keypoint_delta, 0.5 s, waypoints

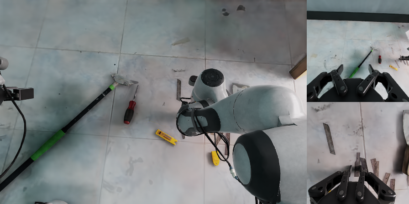R 177 1078 362, 1 100 1, 97 0 -23, 31. L -386 699 305, 5 88 47, 100 -3 -5, 89. Camera 1090, 0 93 36, 100 0 0

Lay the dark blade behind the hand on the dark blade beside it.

R501503500513499495486499501
